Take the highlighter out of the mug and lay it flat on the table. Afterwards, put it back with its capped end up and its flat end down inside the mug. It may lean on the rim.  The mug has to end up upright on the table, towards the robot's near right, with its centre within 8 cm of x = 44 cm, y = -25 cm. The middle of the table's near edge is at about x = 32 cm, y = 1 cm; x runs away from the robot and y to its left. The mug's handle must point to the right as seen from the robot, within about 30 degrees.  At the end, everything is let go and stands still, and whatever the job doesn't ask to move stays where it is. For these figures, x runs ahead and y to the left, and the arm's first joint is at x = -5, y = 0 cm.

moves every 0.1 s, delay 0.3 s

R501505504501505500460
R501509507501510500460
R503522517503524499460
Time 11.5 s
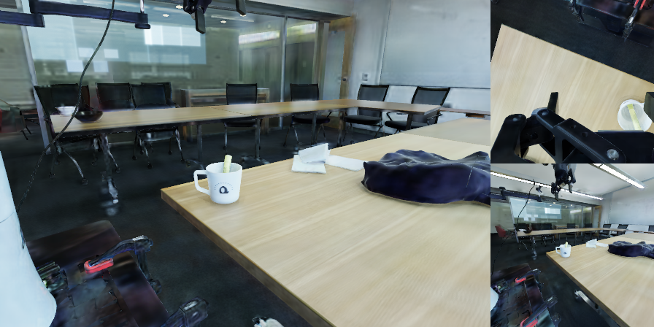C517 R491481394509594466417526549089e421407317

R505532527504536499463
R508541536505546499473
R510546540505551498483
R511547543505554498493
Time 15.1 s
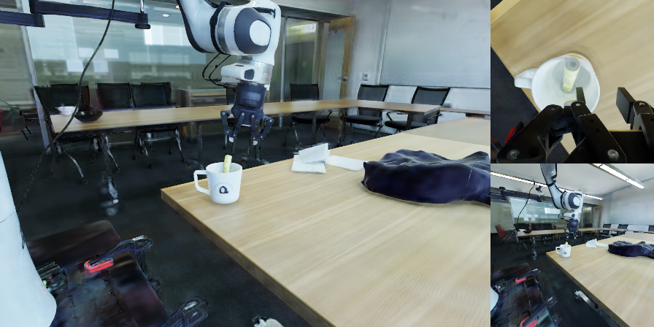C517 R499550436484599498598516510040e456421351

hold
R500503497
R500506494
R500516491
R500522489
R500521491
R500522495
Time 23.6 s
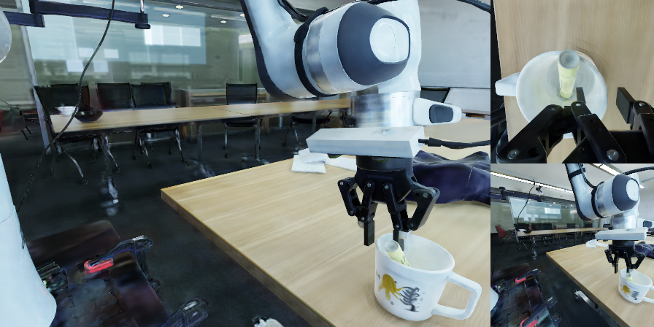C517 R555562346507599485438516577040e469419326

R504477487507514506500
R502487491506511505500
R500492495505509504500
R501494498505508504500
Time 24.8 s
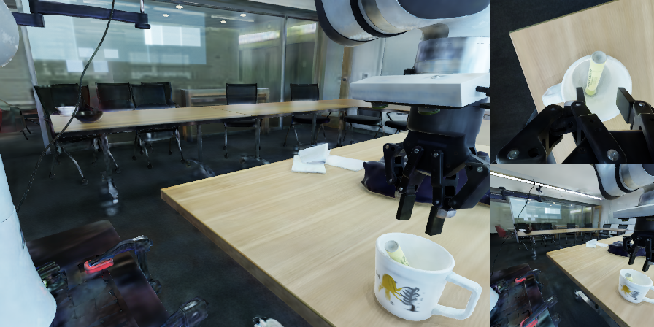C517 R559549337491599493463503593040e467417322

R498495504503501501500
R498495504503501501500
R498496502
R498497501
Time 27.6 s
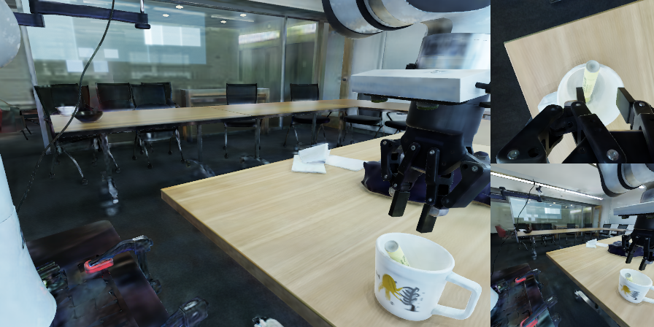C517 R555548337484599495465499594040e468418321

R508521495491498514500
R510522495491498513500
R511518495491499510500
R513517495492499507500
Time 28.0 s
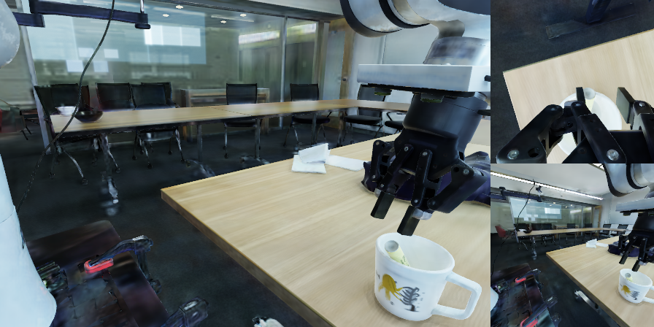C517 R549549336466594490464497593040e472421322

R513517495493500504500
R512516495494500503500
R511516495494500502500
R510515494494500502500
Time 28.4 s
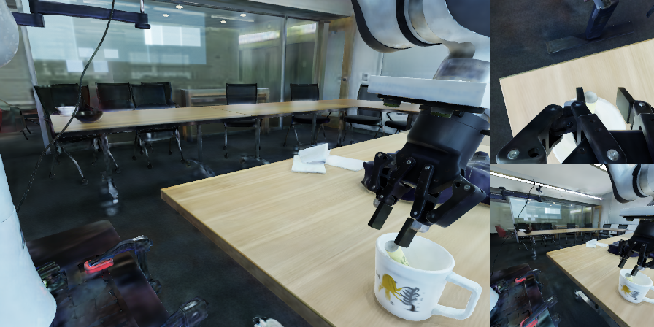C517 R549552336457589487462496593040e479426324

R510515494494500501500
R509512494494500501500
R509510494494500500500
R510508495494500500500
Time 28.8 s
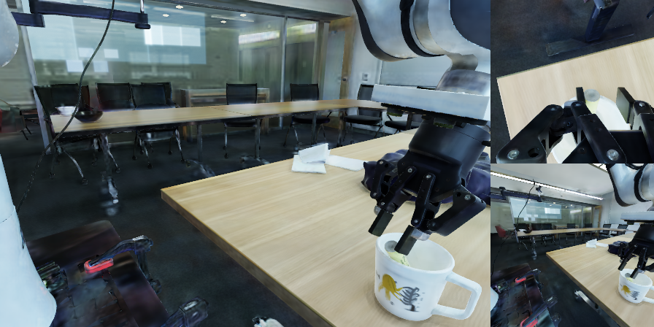C517 R549555336456588486462496593040e481428324

R510507495494500500500
R510507495494500500500
R509507494494500500500
R508507495496500500460
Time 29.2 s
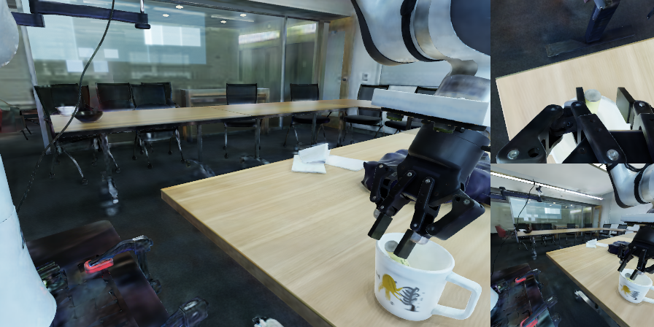C517 R549556336455588486463496593040e482429324

R505506497497500500460
R503503498499500500463
R501500499499500500473
R500498500500500500482
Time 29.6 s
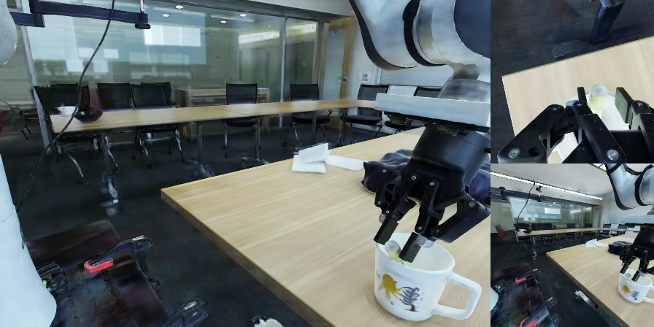C517 R551557335455588482462500593032e484430325

R500498500500500500483
R499499500501500500483
hold
hold
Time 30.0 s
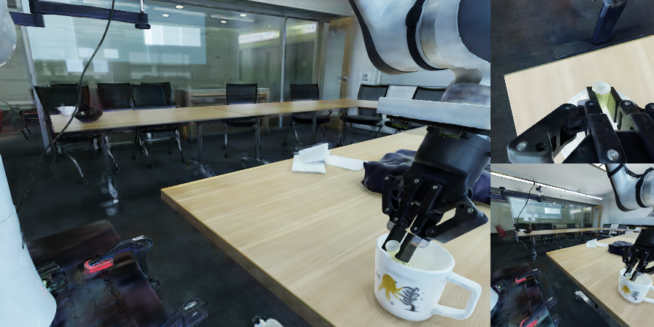C517 R552558334455587481463501593017e484431326

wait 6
R497491500
R494484499
R487463496501500499490
R479444493501500498490
R470437493505499491490
R462437495508498484490
R460455511511498478490
R460473526512498474490
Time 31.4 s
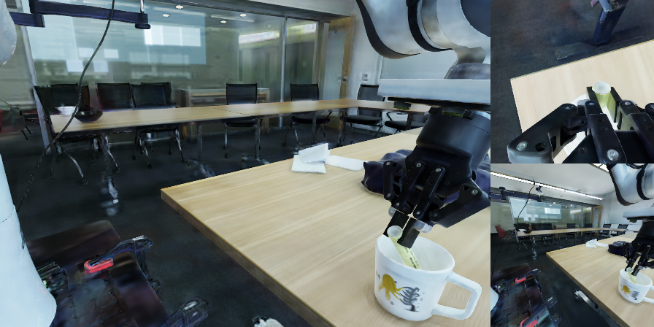C517 R551552334455587481463501593017e482429325

R465494538512498474490
R470508544511498475490
R477512537509499480490
R482516536509500481490
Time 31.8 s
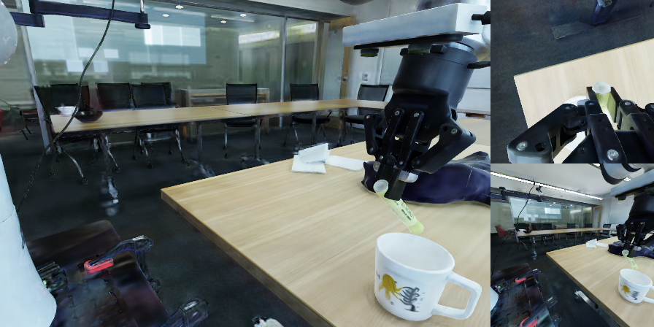C517 R545537337474596489461501592017e460414322

R488518537509501480490
R491516534508501482490
R491522533508501483490
R492526532509501483490
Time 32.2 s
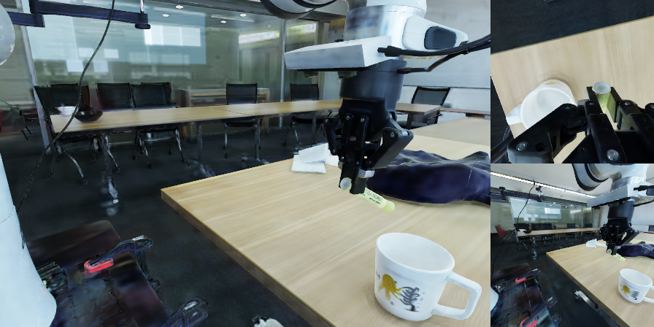C517 R540541348495600497458500591017e448409322

R494530531509501482490
R495538526509501483490
R496545522508501484490
R498550518508500485490
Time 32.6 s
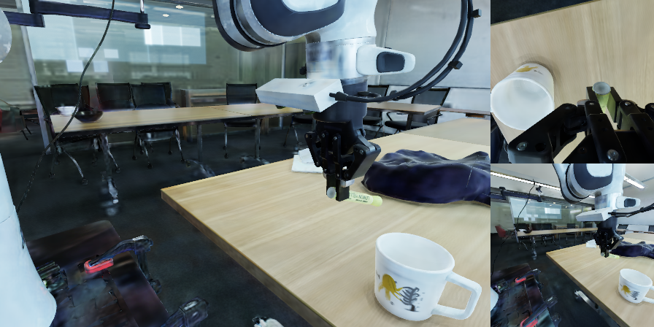C517 R538548358512599505457501590017e447409323

R499540513506500489490
R500539511504500493490
R502534510503500495490
R504531511503500495490
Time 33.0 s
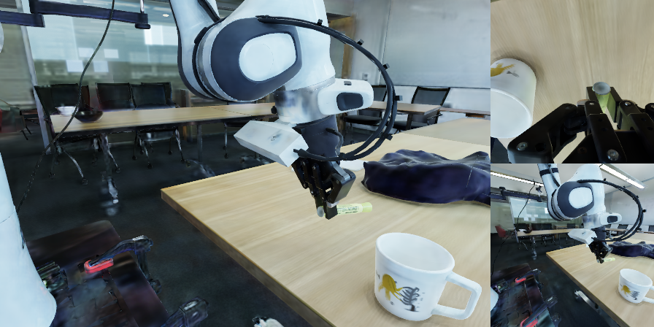C517 R537559363528595512458501591017e455413327

R505526510502501496490
R506524508502501497490
R507520507
R508517506
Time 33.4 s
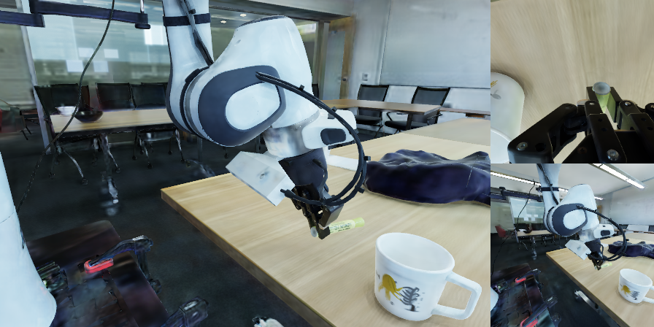C517 R536569365533593515457500590017e465418333

R507515505
R507513505
R506511505
R506511505
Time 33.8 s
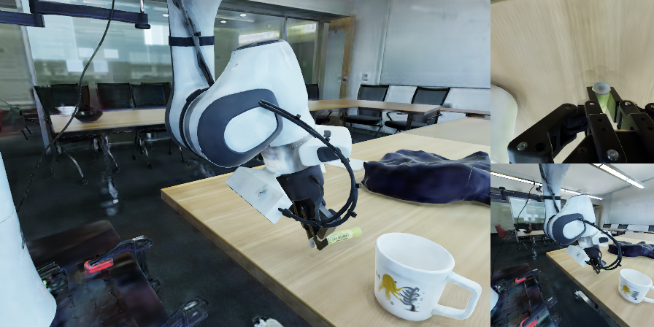C517 R536574366533593516456500590017e471422336

R505511505
R505509504
R505507504
R505504504
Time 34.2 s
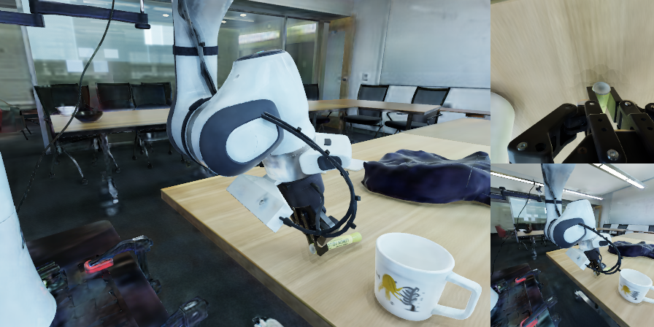C517 R536577366533593516456500590017e473425338

R505502504
R504502503
R504502503
R503502503
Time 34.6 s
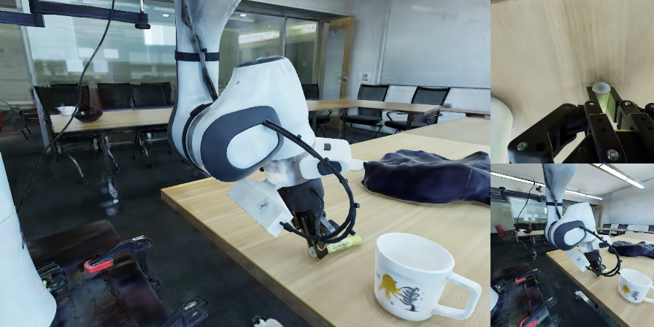C517 R536579367533593516456500590017e475426338

R502502502
hold
hold
hold
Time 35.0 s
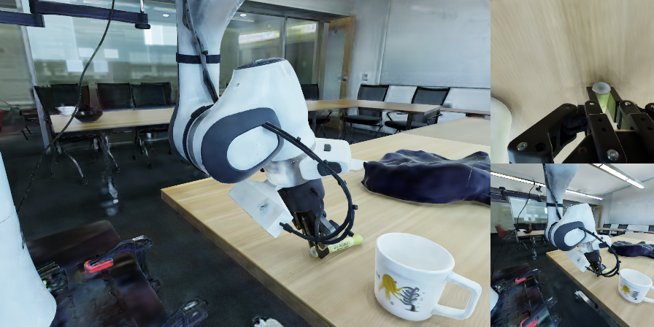C517 R537579367535592516457500590017e475427339

hold
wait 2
R499499500500500501523
R499498500500500501523
R499498500500500501523
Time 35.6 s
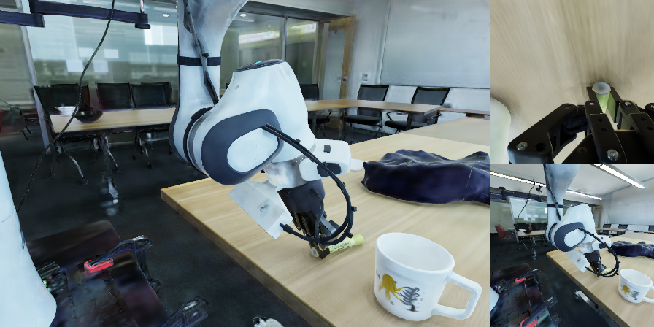C517 R537579368535592516458500591017e476427340

R499497500500500501514
R500491500499500502505
R500486500498500503500
R503480501494500513500
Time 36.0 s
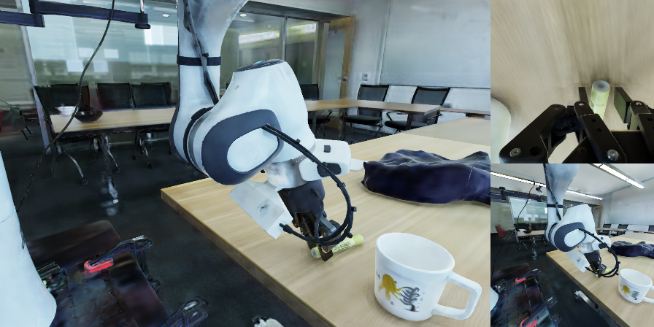C517 R537579368535592516458500591038e476427340

R505474502490500521500
R511470506487499528500
R517467507485499531500
R520473506484499533500
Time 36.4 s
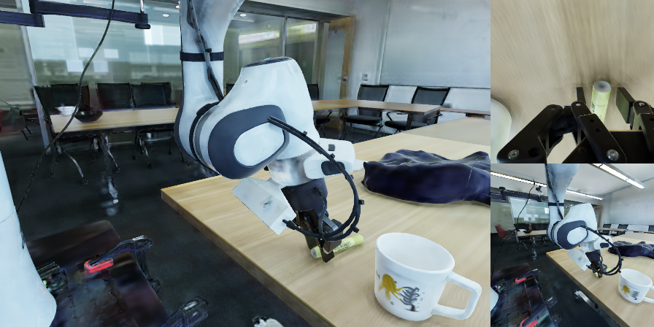C517 R537580367532594514458500591040e475426339

R522482506484498534500
R523492509485498535500
R525501511486499536500
R525508512487499534500
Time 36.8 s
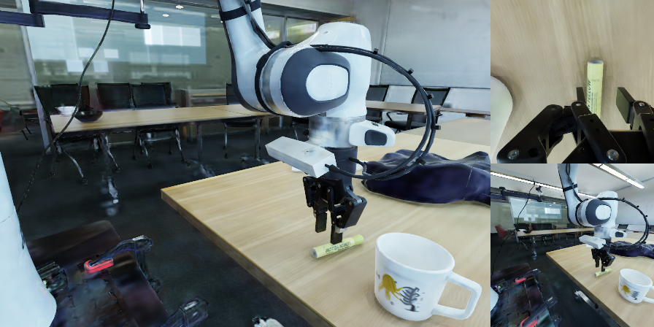C517 R541571370498600498459502591040e472423335

R526511512488499532500
R523511511491499526500
R519508510494499520500
R514505507498499512500
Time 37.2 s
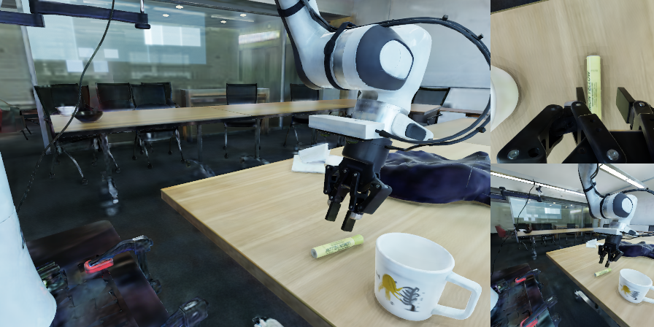C517 R545568371466592482459503591040e482433339

R509500505500499507500
R506496502501499504500
R503493500501499503500
R501492500501499503500
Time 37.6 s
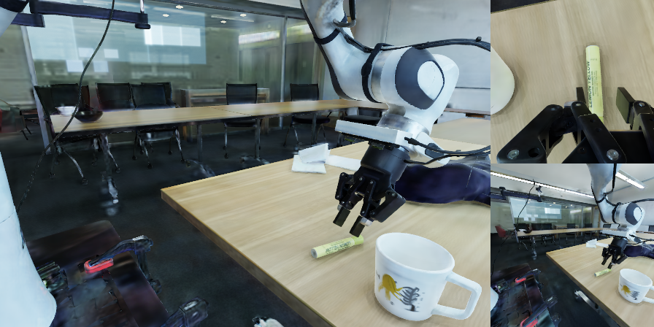C517 R550572373451584476458502591040e493449344

R500494499
R500498499
hold
R499502498
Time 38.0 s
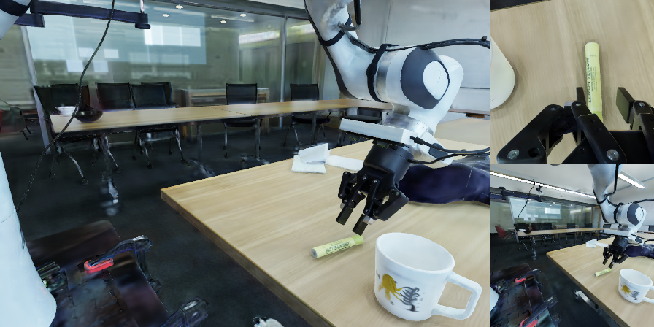C517 R551571374449583475458501591040e494452344

R499502499
hold
hold
hold
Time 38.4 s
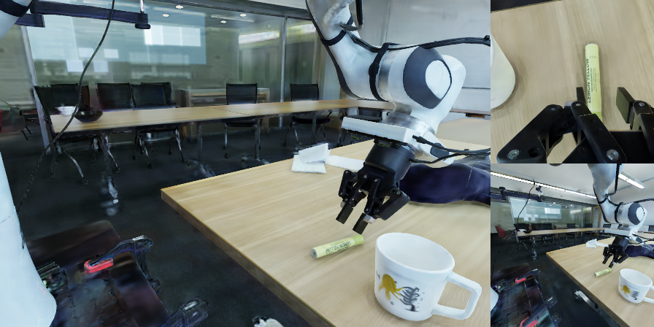C517 R551570374448582475457500590040e494452344

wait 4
R500503499
R500507498
R500512498
R500517498
R500519498
R502518499
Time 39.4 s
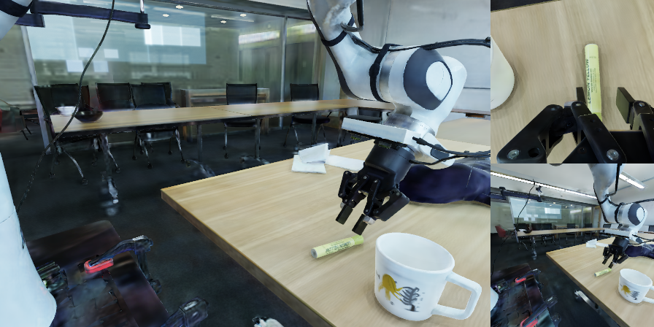C517 R551571374448582476458500591040e495453344

R503516499
R504515500
R505514500
R505513500
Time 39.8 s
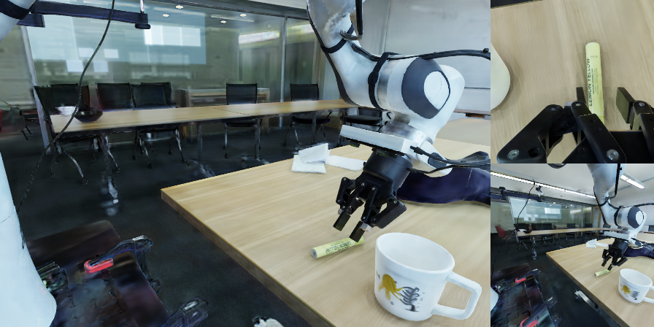C517 R550574373447581476458499591040e496454344

R505512500
R505510500
R505508500
R505506500
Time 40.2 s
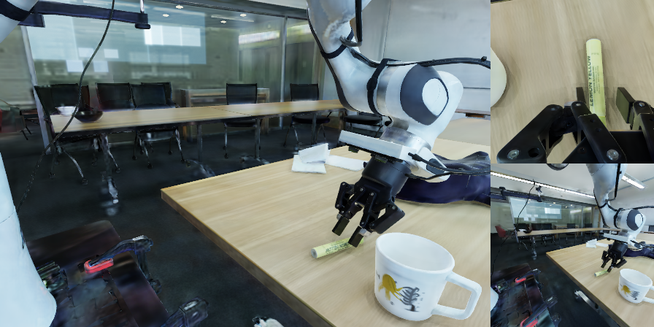C517 R549577373447581476458499591040e496456344

R506506500
R505505499
R503504499
R502502498499499499460
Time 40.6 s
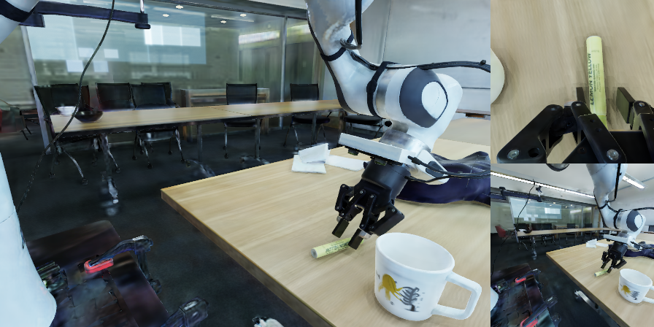C517 R550578374447582476458499591040e496456344

R501500498499499500460
R501499498499499500463
R501499499499499500473
R500499499499499500483
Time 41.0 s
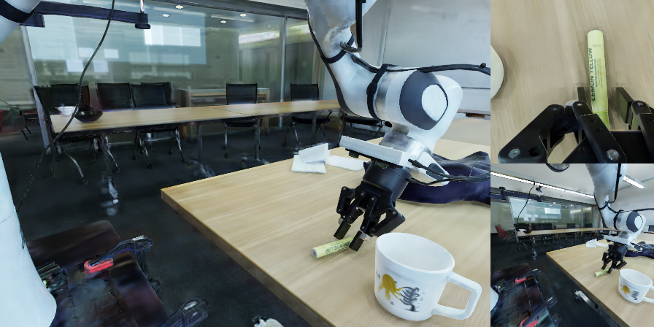C517 R550579374448582477458499591032e497457344

R499499499499499500483
R499499499499499500483
hold
hold
hold
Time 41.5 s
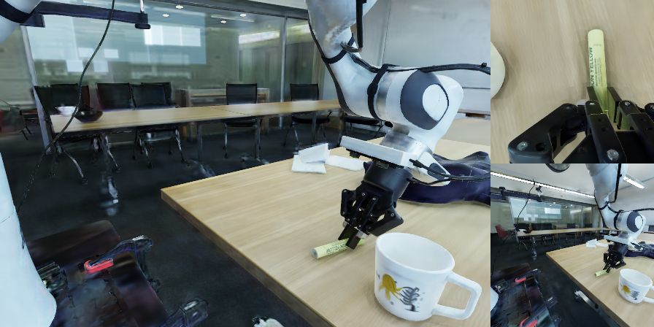C517 R551579374448582476458500591017e497457345

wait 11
R500492500
R500485499
R501466498502502495490
R502448497505503490490
R501436493507505484490
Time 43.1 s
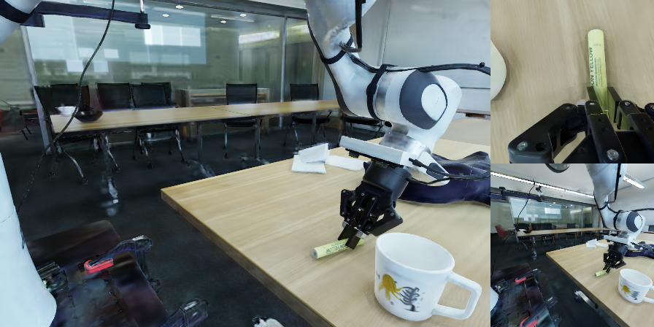C517 R551579373448582475457500590017e496456345

R497432491510506479490
R493434486511508477490
R489438482512509476490
R489444476512510476490
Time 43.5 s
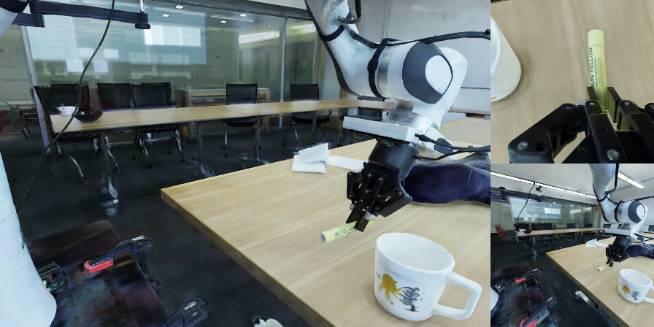C517 R555567373456587478458501591017e492447342

R491449472512510475490
R495458467511510475490
R498465464511510475490
R500474463510509475490
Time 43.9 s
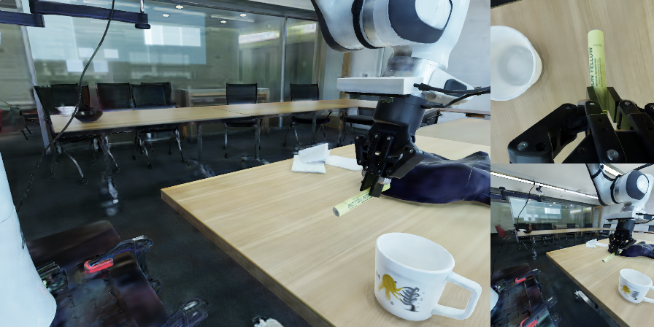C517 R558549369476596488463502593017e477427335

R501481462510509475490
R502486462510508474490
R501489464509507475490
R498491473507505481490
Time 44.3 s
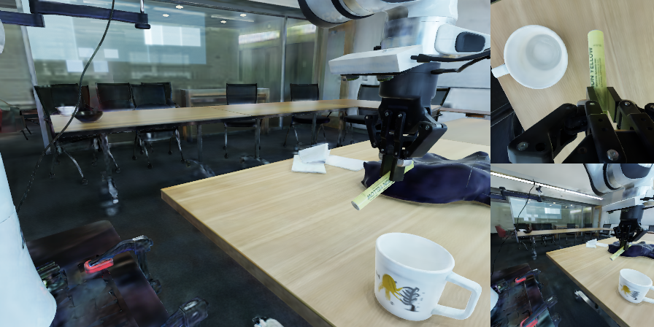C517 R560540361497600497469502595017e464416328

R497492477506504483490
R499491480505504484490
R500491480505504485490
R499492482504503487490
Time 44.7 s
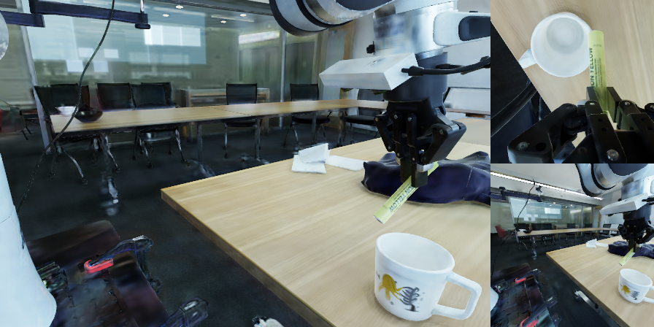C517 R564538349521598503477502597017e455412323

R499492484504503489490
R499492486503502490490
R500492487503502490490
R500492486503502490490
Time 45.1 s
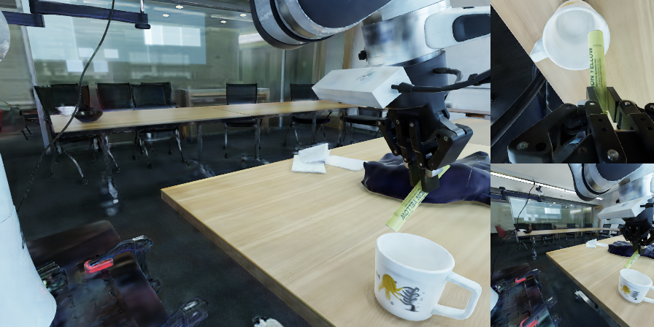C517 R565538345533594506480501598017e452411321

R499492488502502492490
R499492488502502493490
R499492489501502493490
R499492491501501494490
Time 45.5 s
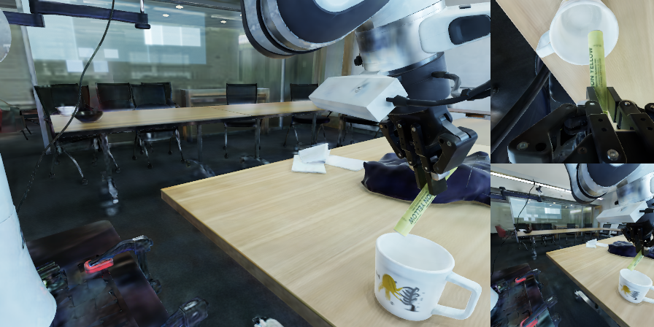C517 R566537342540591507482500598017e452411321

R498493492501501495490
R497493495501501496490
R497492495501500497490
R498492495501500497490
